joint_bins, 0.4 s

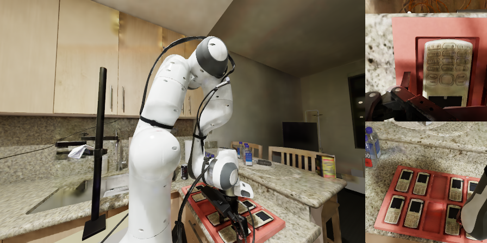R joints -15 18 -4 -166 -23 184 24, 310 -72 29, 0 0 -100, 31 95 0, 86. Camera -126 -287 467, 65 76 5, 76 -65 -1

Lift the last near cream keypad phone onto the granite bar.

128 128 128 128 128 129 128 186
